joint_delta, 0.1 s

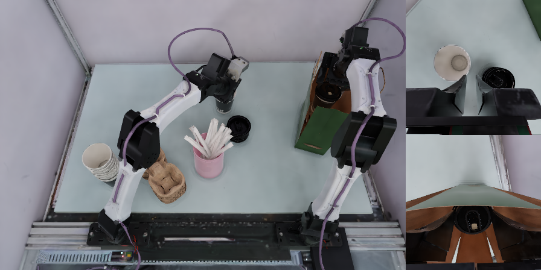R joints -13 116 114 -55 3 4, 473 -421 200, 52 -18 -84, -31 -95 1, 70. L joints -37 131 120 -33 5 6, 467 -65 152, 51 -51 -69, -71 -71 0, 18. Camera -171 7 957, 50 3 -86, 1 -100 -3

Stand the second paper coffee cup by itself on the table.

R501505504498500499497 L500528533498499499499
